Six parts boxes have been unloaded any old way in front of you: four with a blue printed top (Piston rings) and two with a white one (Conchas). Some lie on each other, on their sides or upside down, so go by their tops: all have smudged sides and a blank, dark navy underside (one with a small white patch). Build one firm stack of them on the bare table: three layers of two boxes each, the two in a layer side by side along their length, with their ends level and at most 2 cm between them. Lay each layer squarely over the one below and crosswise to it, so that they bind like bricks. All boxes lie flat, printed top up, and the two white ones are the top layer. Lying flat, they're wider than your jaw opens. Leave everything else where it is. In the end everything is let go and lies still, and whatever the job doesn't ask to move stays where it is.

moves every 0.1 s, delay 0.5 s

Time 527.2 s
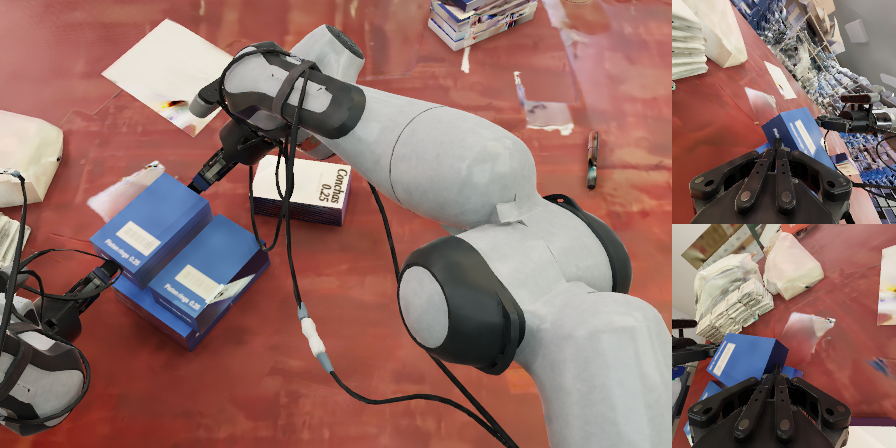C555 R443716415431571484525544586000e541629324 L418716381530538588567426509000e409579285

R486505474495495504500 L518498504503505498500
R495505486495495504500 L510502496503505498500
R504505498495495504500 L502506489503505498500
R510498508497497502500 L496498482500503500500
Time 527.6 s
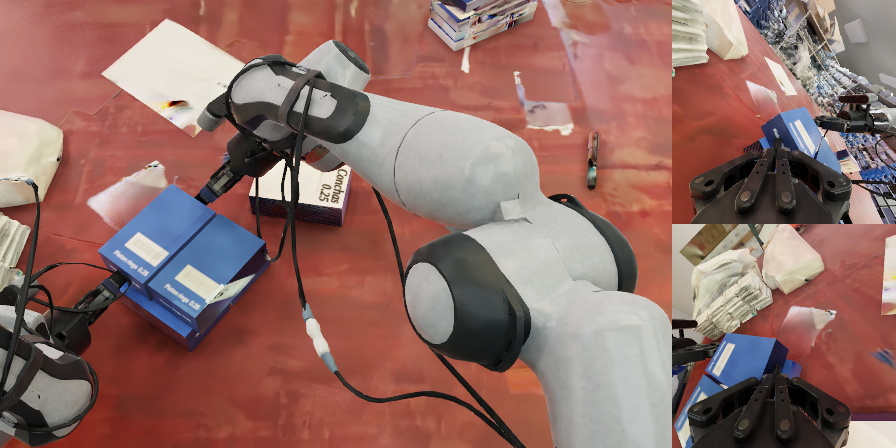C555 R444719414431570484525544586000e542629325 L420719380530537588566426508000e409581289

R513491520501499500500 L489489475496501502500
R510475518 L493469477495501502500
R504462510501500499500 L498448481496502501500
R511453503499505497500 L507430493496506499500
